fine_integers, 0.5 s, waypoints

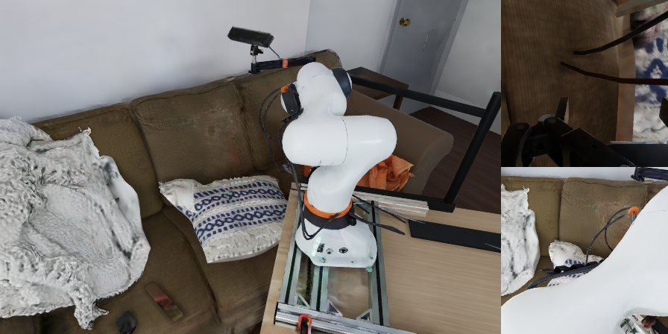R 384 76 78, -76 31 -57, -37 51 78, 88. Camera -672 38 1041, 78 20 -59, 24 -97 0
38427,7604,7817,9580,-21214,-8824,8780

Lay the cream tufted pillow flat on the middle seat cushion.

39729,2445,8167,9442,-23555,-6189,8780
